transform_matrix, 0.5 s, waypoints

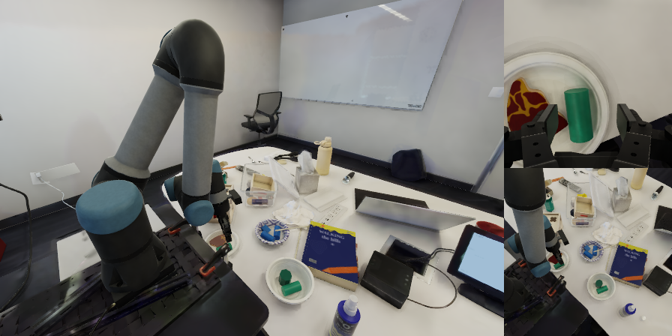R 301 11 87, 0 -22 -98, -39 -90 20, 51. Camera -24 -466 663, 63 63 -45, 70 -71 -2
matrix: 0.920 -0.392 -0.002 0.301 -0.383 -0.897 -0.221 0.011 0.085 0.204 -0.975 0.087; gripper: 0.051

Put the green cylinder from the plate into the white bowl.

matrix: 0.920 -0.392 0.003 0.305 -0.381 -0.897 -0.225 0.010 0.091 0.206 -0.974 0.031; gripper: 0.034
